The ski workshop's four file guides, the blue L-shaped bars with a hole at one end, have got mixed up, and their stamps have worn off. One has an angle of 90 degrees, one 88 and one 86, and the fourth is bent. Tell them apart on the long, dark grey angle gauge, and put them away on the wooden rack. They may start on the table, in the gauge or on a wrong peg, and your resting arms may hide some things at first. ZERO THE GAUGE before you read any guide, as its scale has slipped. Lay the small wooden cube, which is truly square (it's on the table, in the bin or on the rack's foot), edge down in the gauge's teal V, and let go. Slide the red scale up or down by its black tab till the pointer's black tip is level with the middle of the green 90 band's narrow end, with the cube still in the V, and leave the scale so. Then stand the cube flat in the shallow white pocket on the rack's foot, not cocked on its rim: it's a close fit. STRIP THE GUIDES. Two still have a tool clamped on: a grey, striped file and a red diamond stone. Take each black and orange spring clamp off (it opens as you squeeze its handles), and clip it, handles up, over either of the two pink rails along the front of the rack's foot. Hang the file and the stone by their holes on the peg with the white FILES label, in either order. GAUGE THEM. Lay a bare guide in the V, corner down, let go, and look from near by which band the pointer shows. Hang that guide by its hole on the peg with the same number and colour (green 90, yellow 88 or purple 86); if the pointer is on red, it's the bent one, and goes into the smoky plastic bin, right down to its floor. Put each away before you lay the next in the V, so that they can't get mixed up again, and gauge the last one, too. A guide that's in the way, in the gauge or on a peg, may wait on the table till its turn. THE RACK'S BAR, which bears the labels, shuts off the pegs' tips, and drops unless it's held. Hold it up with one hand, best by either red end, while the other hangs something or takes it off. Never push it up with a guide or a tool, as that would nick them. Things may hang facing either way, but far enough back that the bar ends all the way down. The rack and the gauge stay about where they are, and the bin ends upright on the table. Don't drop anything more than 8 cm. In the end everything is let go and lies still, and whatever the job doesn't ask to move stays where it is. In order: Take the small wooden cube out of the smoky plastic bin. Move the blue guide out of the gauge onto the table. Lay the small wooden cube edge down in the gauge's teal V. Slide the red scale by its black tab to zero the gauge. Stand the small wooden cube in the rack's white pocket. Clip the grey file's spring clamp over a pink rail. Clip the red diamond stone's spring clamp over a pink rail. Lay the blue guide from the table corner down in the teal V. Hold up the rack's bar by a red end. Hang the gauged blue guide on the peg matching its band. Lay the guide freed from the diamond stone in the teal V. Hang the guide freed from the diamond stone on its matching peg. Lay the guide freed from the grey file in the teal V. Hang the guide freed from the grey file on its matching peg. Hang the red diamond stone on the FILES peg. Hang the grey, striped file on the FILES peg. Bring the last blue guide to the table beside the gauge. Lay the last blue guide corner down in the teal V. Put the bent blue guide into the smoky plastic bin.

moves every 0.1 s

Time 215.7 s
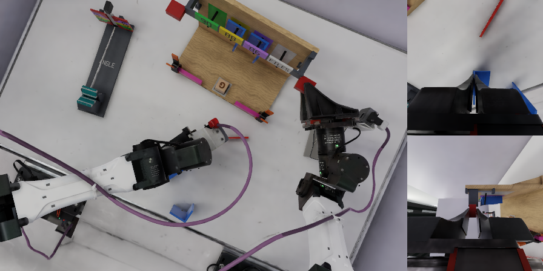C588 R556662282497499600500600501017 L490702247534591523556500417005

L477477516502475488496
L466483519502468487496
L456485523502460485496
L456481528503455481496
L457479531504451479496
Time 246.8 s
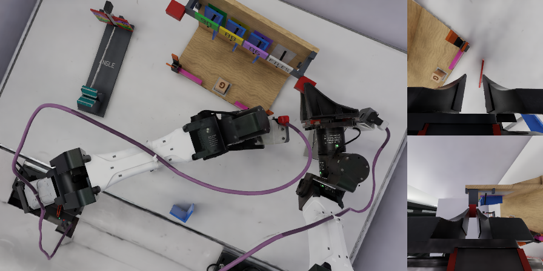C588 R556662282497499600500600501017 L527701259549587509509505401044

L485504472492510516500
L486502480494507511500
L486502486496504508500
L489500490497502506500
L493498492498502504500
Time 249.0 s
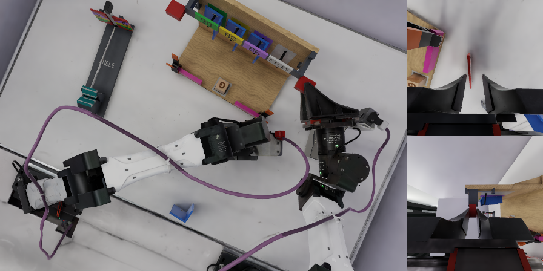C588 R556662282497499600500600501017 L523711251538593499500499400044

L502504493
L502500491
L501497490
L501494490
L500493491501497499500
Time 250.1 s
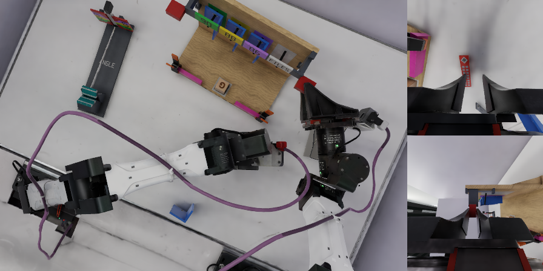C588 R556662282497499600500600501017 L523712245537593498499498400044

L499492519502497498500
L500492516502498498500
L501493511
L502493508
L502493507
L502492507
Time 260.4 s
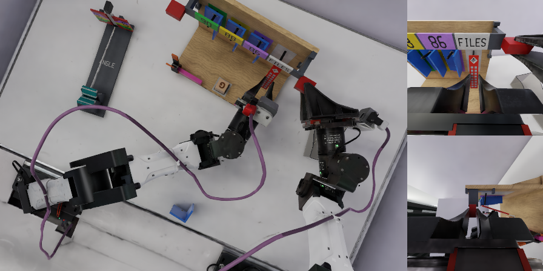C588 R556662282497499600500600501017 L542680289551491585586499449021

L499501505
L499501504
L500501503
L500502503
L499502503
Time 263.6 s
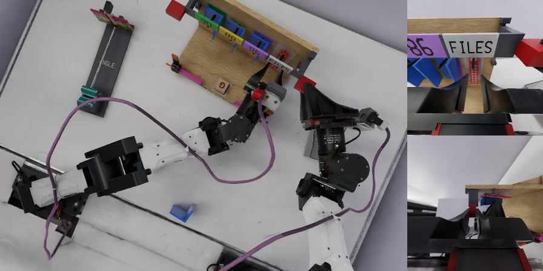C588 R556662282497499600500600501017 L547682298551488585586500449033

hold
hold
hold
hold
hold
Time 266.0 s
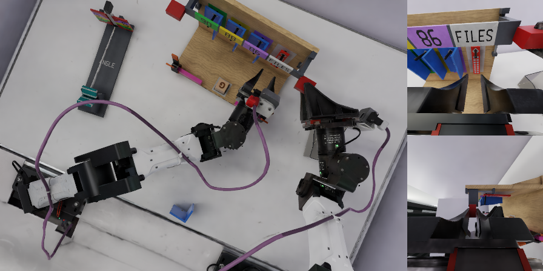C588 R556662282497499600500600501017 L541683292553494585585504447033

L465488458485504510500
L454500455477506518500
L446513452472507525500
L439530445467509532506
L435545439464511537506
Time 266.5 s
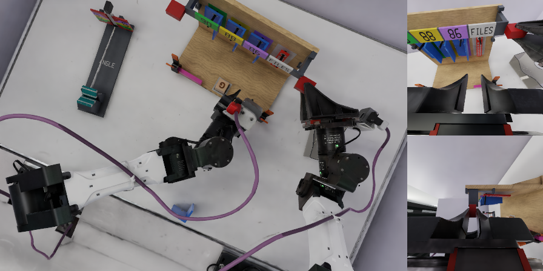C588 R556662282497499600500600501017 L526676278558524578580504440037

L430556435462512540507
L424563433460513543500
L419562431460513544500
L416556430460513544500
L419545433462512541500
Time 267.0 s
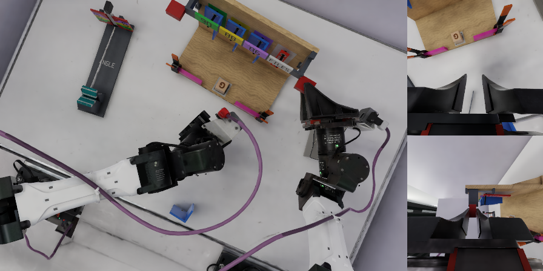C588 R556662282497499600500600501017 L503693257544577547566507426041

L424532437465511537500
L436520446470509530500
L445515453474508526500
L454511462479507521500
L461509468482506518500
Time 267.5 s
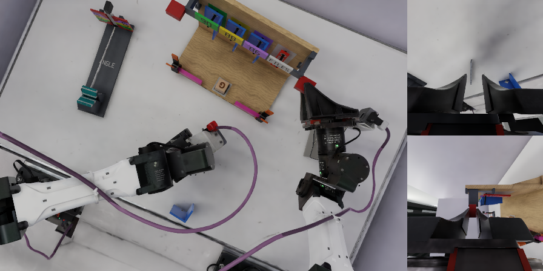C588 R556662282497499600500600501017 L485701241520597515558501418041

L471508478488505514500
L479506486493504510500
L485506492496503508500
L488506495498503507500
L489506496498503506500
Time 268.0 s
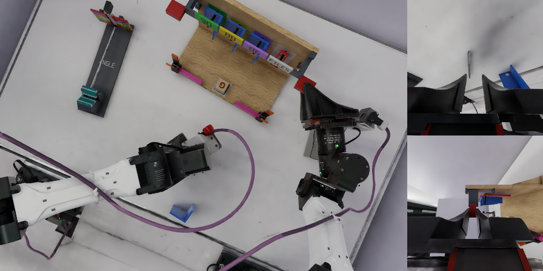C588 R556662282497499600500600501017 L481701237515599508557498418041

L489506497499503506500
L491505498499503505500
L493505498499502504500
L495503499499501503500
L498501499
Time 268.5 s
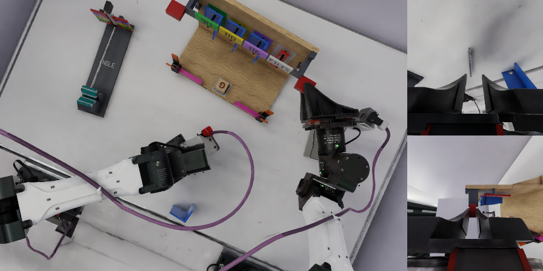C588 R556662282497499600500600501017 L479702236510599506555500416041

L499500500
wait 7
L501507501
L500514502501501499500
L500520502
L498526502
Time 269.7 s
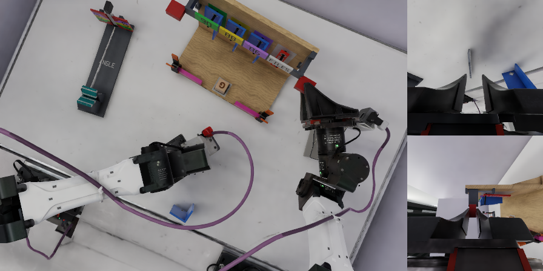C588 R556662282497499600500600501017 L479704236511599506554499416041

L497527502
L498526502
L500521500
L500516499
L501511496
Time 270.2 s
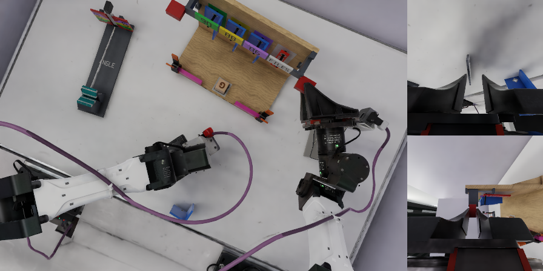C588 R556662282497499600500600501017 L480710237511599506554499416041

L501508494
L501505492
L502503489
L504501488
L505499489
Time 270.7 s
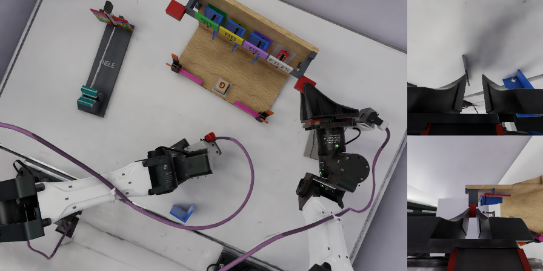C588 R556662282497499600500600501017 L481711234511599506552499415041

L504498493
L502499496
L497500502500497501500
L494501506
L492501510
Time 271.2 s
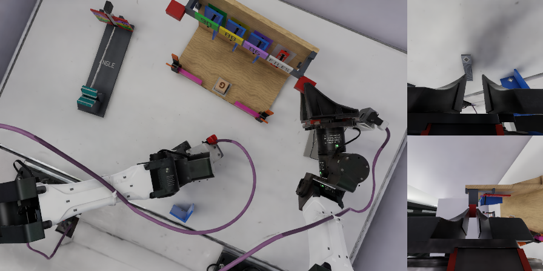C588 R556662282497499600500600501017 L481710233511599506553499415041

L490502513
L490502511
L491502507
L492501501
L493502500
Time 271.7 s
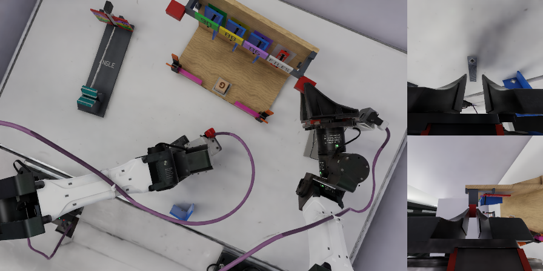C588 R556662282497499600500600501017 L481710236511599506555499416041

L493502500
L493502500
L494501500
L497499501
L500497501
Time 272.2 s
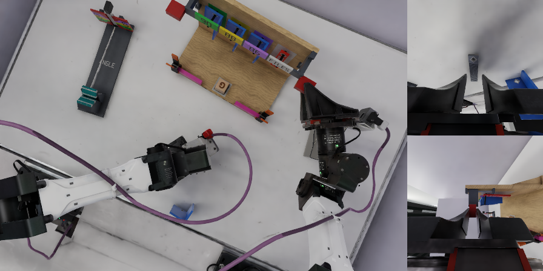C588 R556662282497499600500600501017 L478712235508600505554500416041

L502496502
L502496502
L502497501
hold
hold
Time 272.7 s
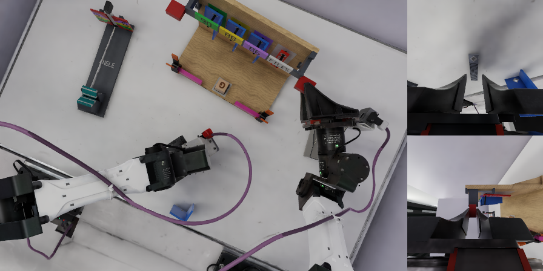C588 R556662282497499600500600501017 L479711236510599506554500416041

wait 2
L500505501
L499509501500500501500
L499513501
L499516501
L499514501
L499512501
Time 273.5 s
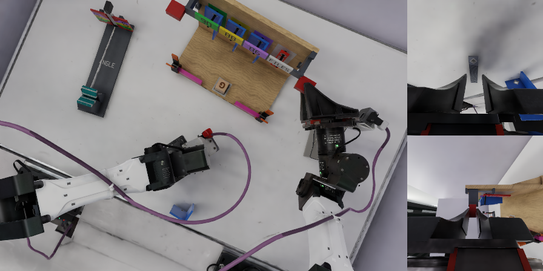C588 R556662282497499600500600501017 L479712236512599506554499416041

L498511500
L497511500499500503500
L496511500499500503500
L496511500499500504500
L496510499499500504500
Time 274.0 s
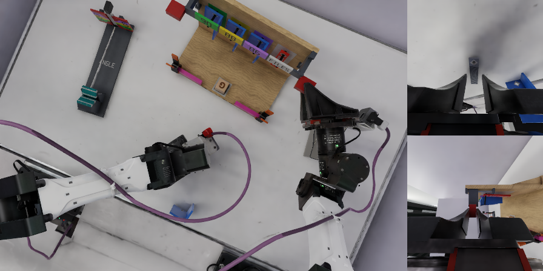C588 R556662282497499600500600501017 L479714236511599506554499416041

L497507499
L499502499
hold
L501498500
L501498500
L501498500
L501498500
L501498500
L501498500
L501498500
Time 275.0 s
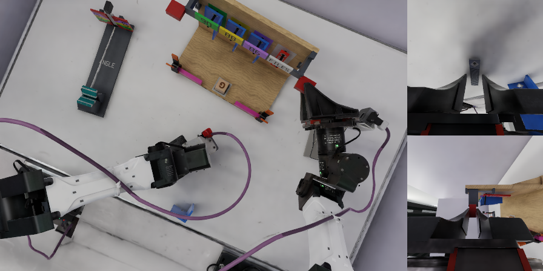C588 R556662282497499600500600501017 L478715236508600506554500416041

L502498500
L502498500
L502498500
L502498500
L502499500
L501499500501500499460
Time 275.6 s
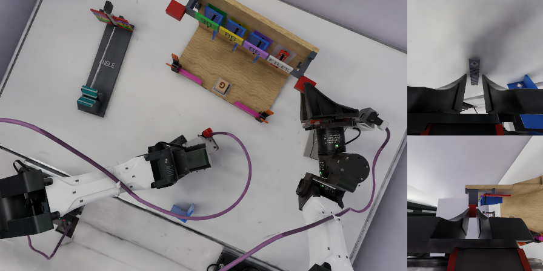C588 R556662282497499600500600501017 L479715236509599506554500416035

L501499500501500499460
L500499500500500499473
L500500501500500499480
L500500501500500499480
L500500500500500499480
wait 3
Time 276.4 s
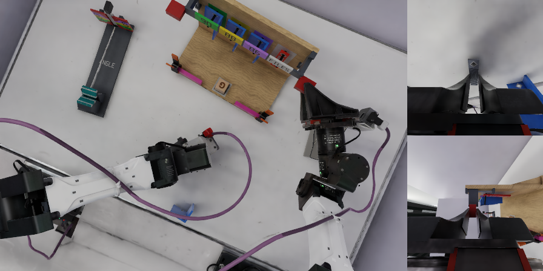C588 R556662282497499600500600501017 L479715236509599506554500416021

hold
hold
L499490500
L499481500
L500473500501500500490
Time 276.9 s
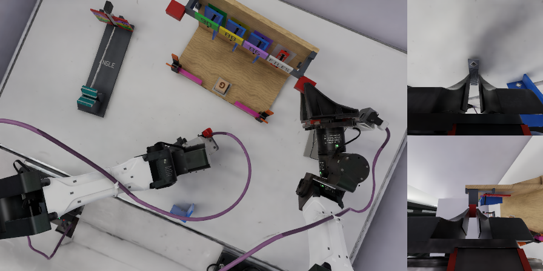C588 R556662282497499600500600501017 L479714236509599506554500416021

L501467501
L509467506504499496490
L513470509507497494490
L520474516513495489490
L529474522518493485490
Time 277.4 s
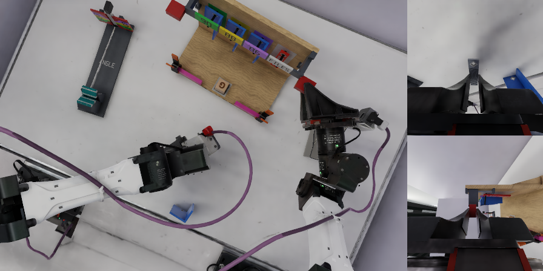C588 R556662282497499600500600501017 L481705239515598512555501417021

L544470532525490477490
L556467538530488471490
L563465544534486466490
L565464547536484464490
L566462549537483462490
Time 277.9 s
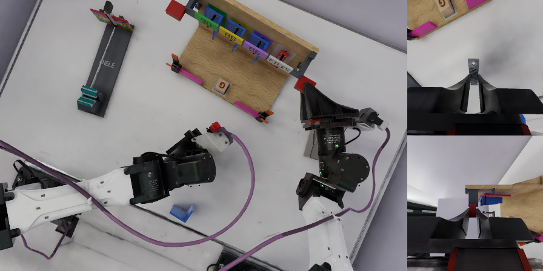C588 R556662282497499600500600501017 L498696250541580544564509424021

L568458550538483460490
L569455551539483459490
L568457551539483460490
L562463547537484463490
L555463542534485465490
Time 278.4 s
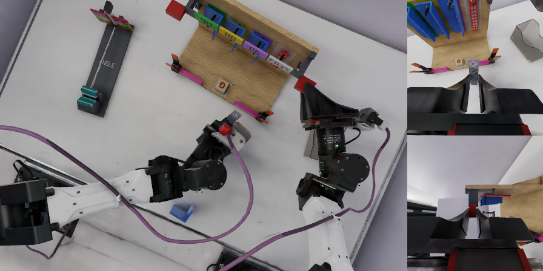C588 R556662282497499600500600501017 L520686266557533576578509438021

L547463539529487468490
L544459538525488470490
L540461541518491475490
L534469544512494481490
L524480543507495487490
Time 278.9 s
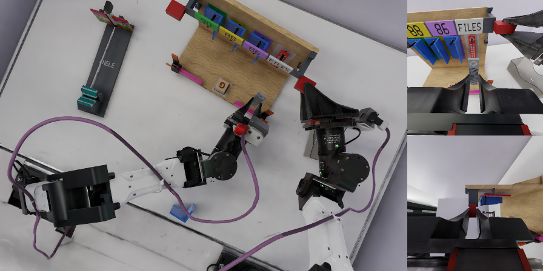C588 R556662282497499600500600501017 L535680279553501585585503447021

L521490538504497492490
L519497525502499495490
L518501515501502497490
L515503509501502498490
L513505508
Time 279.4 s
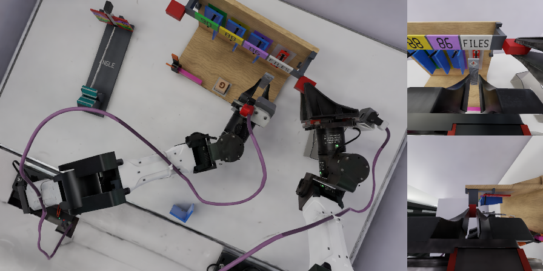C588 R556662282497499600500600501017 L539678287551496586586499449021

L512505510
L510506511
L509506508
L508505505
L508505503
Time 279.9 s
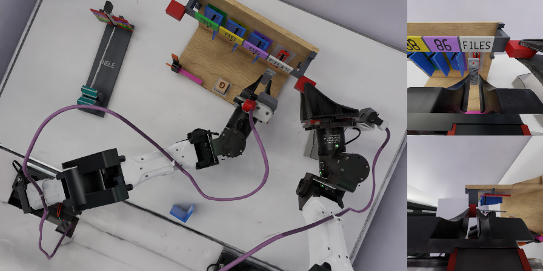C588 R556662282497499600500600501017 L540678290550496586586500450021

L508505502
L508504502
L508504502
L506505502
L503504501
L501501501
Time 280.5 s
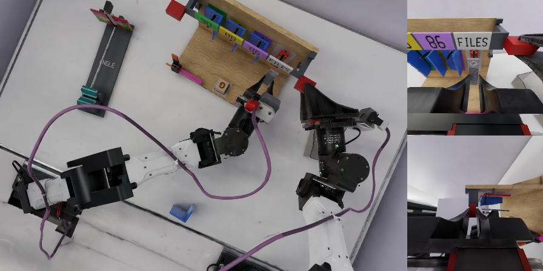C588 R556662282497499600500600501017 L542680290551496586586500448021

L501497502
L501496501
L500497501
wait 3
L499502501
L500503501
L500503502
L501504502
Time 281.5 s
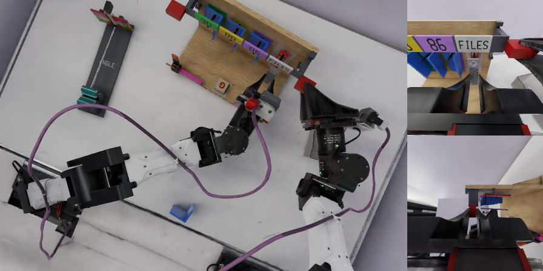C588 R556662282497499600500600501017 L542680291551495586586499449021

L501504503
L502503503
L503501503
L504498503
L504498503
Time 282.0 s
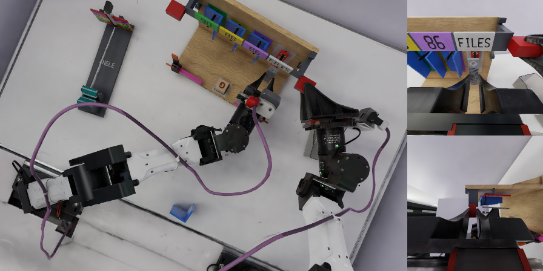C588 R556662282497499600500600501017 L542681292551495586586499449021

L503499503
L503500502
L502502502
L502502501
L502501501
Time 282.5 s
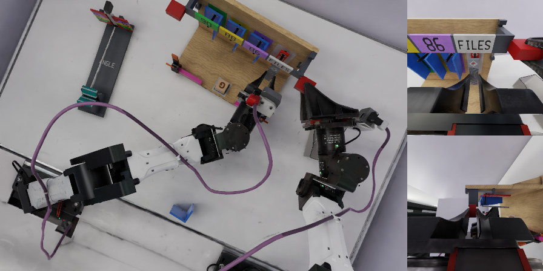C588 R556662282497499600500600501017 L543680293551495586586499449021

L502501501
L502500501
hold
hold
hold
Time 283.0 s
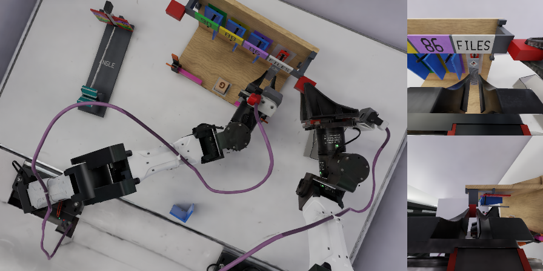C588 R556662282497499600500600501017 L543681293551495586586499449021

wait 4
L501500501
L502500502
L503500504
L503501504
L504502507501501500490
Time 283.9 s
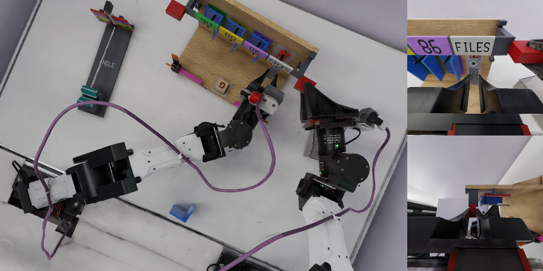C588 R556662282497499600500600501017 L544681294551495586586499449021

L506502510
L507503512502501499490
L507503512503501499490
L504502507
L502500503
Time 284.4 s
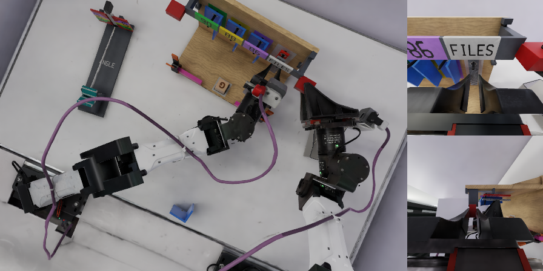C588 R556662282497499600500600501017 L547682298552493585585499448021

hold
hold
hold
L500499500501500499514
L500499500501500499514
L500499500500500499513
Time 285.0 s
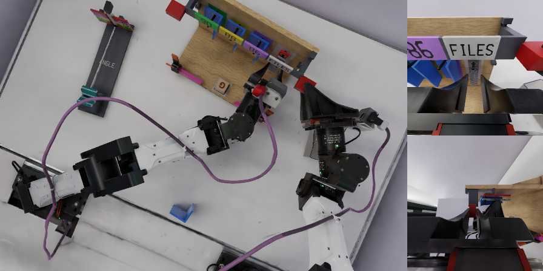C588 R556662282497499600500600501017 L547682298552493585585499448033

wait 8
L498495496
L496491493
L492489488
L489486482
L482477472
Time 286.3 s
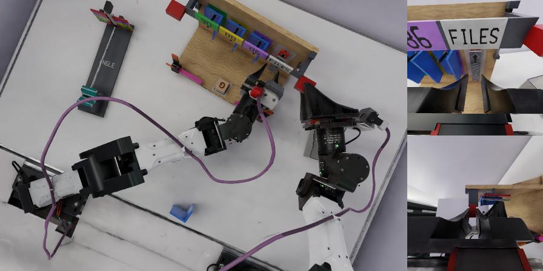C588 R556662282497499600500600501017 L544686297553496585585502447034

L479464462501499497500
L478455457502499495500
L477452458502499494500
R500505500 L471460470500497495500
R500510500 L462471482498495498500
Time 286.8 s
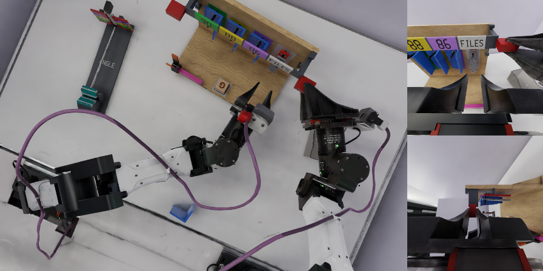C588 R556662282497499600500600501017 L537676283554495584584501446034

R500516500 L449480493495494500500
R500521500 L440485498492493501500
R500526500 L426488501489492502507
R500528499 L416489506487491502507
R499527499 L407493508485490503509
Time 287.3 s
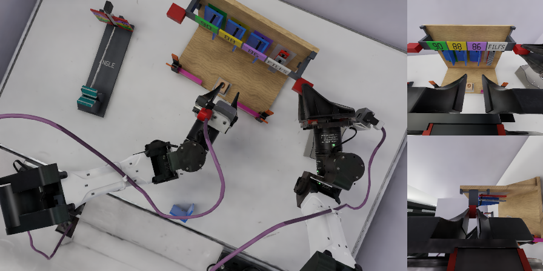C588 R556667282497498600501600502017 L514670283549504587587498451041

R499525499 L404498507484490505500
R499519498499500500533 L405503504483491506506
R500514498499500500533 L406510501483492508500
R500510498499500500524 L406516500482493509506
R499512498 L406519499481493511505
